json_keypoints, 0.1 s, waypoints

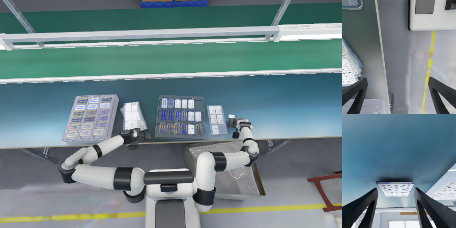R 492 -491 19, 58 -3 -82, 8 100 2, 53. L 300 215 153, -1 -2 -100, -100 1 1, 89. Camera -114 -9 1264, 48 -1 -87, -3 -100 -1
{"right": {"points": [422.6, -487.4, 116.6, 488.8, -527.5, 18.0, 494.7, -455.2, 19.2]}, "left": {"points": [301.0, 217.0, 272.7, 245.7, 215.9, 153.1, 354.8, 214.2, 152.4]}}

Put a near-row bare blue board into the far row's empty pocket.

{"right": {"points": [416.9, -458.0, 157.0, 483.9, -500.1, 59.6, 489.9, -427.4, 59.7]}, "left": {"points": [299.8, 217.8, 272.3, 245.0, 216.3, 152.4, 354.0, 214.5, 152.2]}}
